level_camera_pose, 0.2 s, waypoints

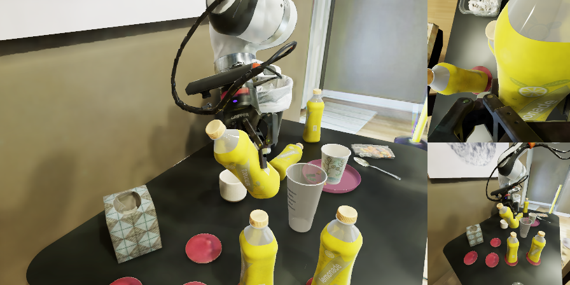R 55 297 462, 8 84 -54, -85 34 40, 61. Camera 564, -2 46 89, 100 5 0
R514574366508584446415534540061

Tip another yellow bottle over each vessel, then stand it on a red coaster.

R501581364505580440408527529021
